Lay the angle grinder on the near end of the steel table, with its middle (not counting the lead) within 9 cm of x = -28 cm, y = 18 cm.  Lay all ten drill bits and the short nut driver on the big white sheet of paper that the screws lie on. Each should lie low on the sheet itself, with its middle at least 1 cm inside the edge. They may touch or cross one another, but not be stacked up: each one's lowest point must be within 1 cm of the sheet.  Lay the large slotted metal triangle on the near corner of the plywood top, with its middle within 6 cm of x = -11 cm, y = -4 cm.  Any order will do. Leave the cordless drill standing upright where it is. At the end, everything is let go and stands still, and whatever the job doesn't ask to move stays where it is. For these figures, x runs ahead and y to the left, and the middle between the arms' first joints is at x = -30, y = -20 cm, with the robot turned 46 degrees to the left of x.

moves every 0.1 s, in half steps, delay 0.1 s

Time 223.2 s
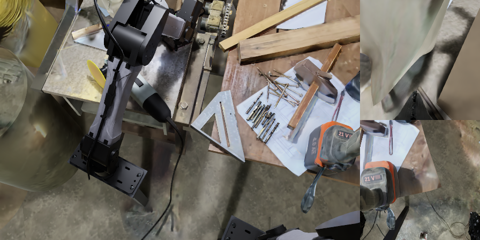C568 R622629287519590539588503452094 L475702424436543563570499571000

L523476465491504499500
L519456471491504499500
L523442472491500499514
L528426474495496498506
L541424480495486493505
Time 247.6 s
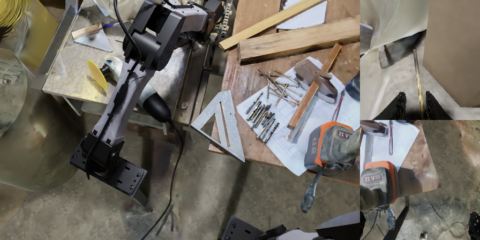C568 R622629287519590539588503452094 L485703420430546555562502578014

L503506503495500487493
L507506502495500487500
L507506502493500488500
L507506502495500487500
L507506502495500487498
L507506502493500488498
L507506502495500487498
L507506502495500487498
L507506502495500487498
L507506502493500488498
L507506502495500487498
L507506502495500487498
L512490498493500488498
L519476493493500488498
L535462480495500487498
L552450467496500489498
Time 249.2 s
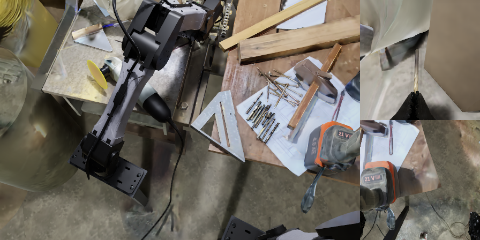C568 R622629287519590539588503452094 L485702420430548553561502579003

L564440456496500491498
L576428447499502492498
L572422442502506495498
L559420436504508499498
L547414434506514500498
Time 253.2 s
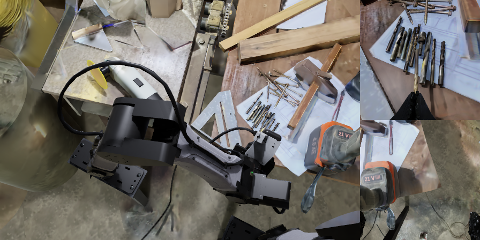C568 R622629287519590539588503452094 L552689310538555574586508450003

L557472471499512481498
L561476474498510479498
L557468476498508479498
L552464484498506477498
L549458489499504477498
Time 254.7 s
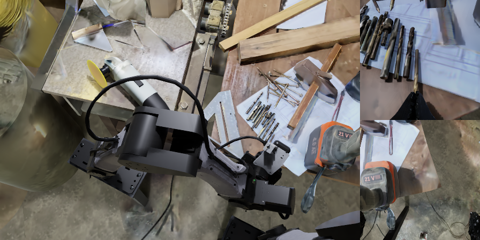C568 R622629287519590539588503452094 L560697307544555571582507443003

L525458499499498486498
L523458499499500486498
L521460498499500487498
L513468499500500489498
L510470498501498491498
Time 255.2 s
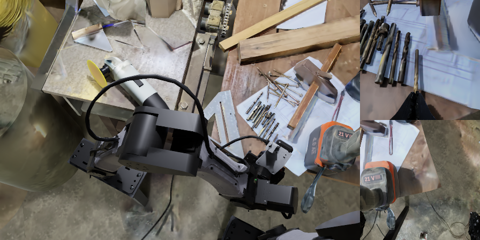C568 R622629287519590539588503452094 L562696307546554570582505443003

L508472499501498491498
L504476500500498494498
L499484503
L496494501
L496502501
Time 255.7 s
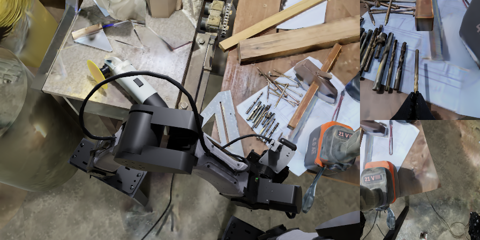C568 R622629287519590539588503452094 L564692306548552570582501443003

L496506501
L496506501
L496506501
L496506500
L496506500
L496506501
L498504501
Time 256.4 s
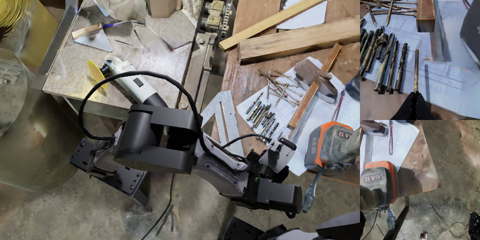C568 R622629287519590539588503452094 L564692307548552571582501443003

L498504501
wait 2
L504512511
L510520520
L511522523
L514528520
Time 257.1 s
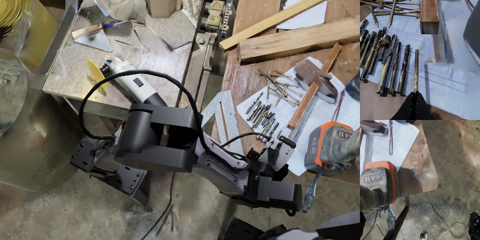C568 R622629287519590539588503452094 L564691309547552571583501445003

L514534514
L513540510499506503498
L513538510499506503498
L510536505497506503498
L508538503498508505498
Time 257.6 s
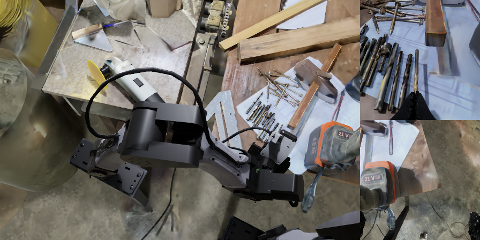C568 R622629287519590539588503452094 L566692312547551573584500446003

L507542502498508505498
L510544503498508505498
L505542502498506505498
L504538499496506506498
L503532497498506505498
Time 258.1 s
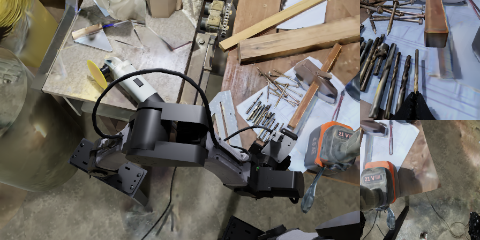C568 R622629287519590539588503452094 L567694314547550573584501445003

L502530495497506503498
L502530495497506503498
L502530495498506505498
L499528496498506505498
L497520499498504505498
L496510500
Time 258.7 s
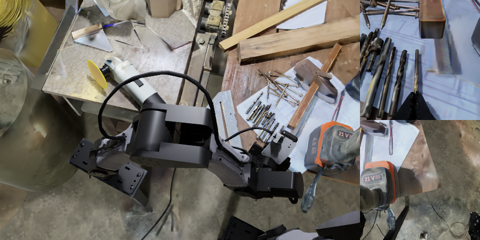C568 R622629287519590539588503452094 L568697313548552571583501444003

L498506501
L496504501
L496504500
L496504500
L496504501
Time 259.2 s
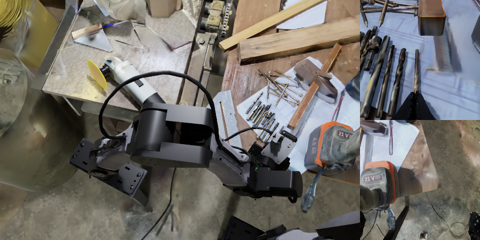C568 R622629287519590539588503452094 L568698313548552570582501443003

L496504500
L496504500
L496504501
L496504501
L496504500
L496504500
L496504500
L496504501
L496504501
L496504500
L496504501
L496502501501500502514
L496502501501500502511
L498502501500500500508
L506494500
L506494500
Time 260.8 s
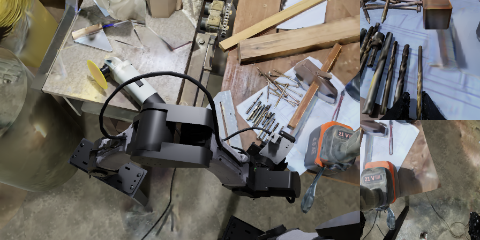C568 R622629287519590539588503452094 L566699313547553570582502443014

L506494500
L502470495
L496444491
L481410484488500507506
L468376478475500512506
L466350474466498511511
L461346472461496511508
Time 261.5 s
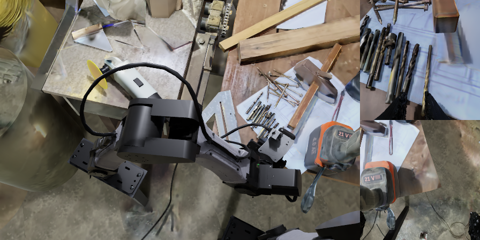C568 R622629287519590539588503452094 L563691312543560567582506443021

L455384477467498515507
L448422482473498519500
L458454491482498515500
L474464493488498507500
L490462495492498497500
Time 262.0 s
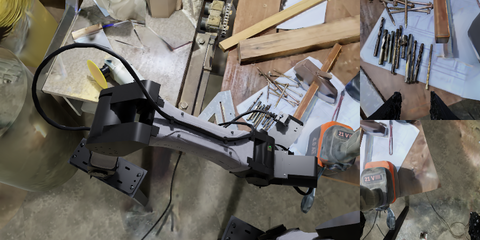C568 R622629287519590539588503452094 L557676309535575557581506442029

L501456497494498490500
L507452497497498486500
L510450498497498486500
L511454500499498486500
L508466499498498490500
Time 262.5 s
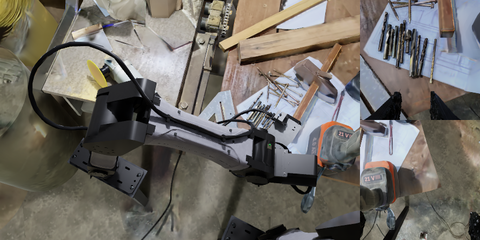C568 R622629287519590539588503452094 L555674308534576555582505442029

L503486501
hold
L500504500
L500504500
L500504500
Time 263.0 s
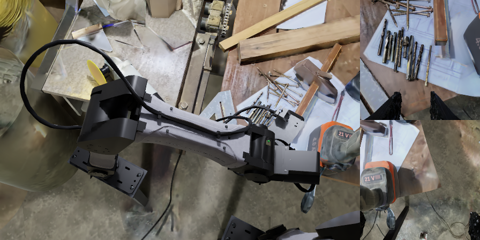C568 R622629287519590539588503452094 L556671308537575555582501443029

hold
hold
hold
hold
L500504500
L500504500
L500504500
L500504500
L500504500
L500504500
L500504500
hold
hold
hold
L500504500
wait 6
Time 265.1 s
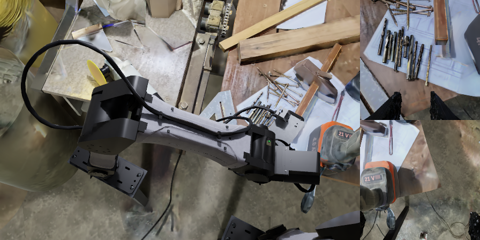C568 R622629287519590539588503452094 L556671308536575555582502443029

hold
hold
hold
hold
hold
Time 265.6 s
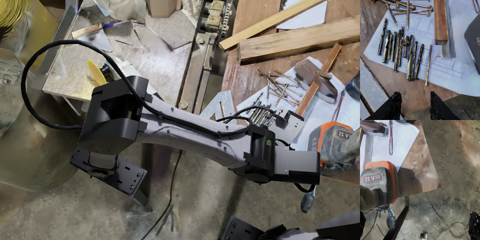C568 R622629287519590539588503452094 L556671308536575555582502443029

done
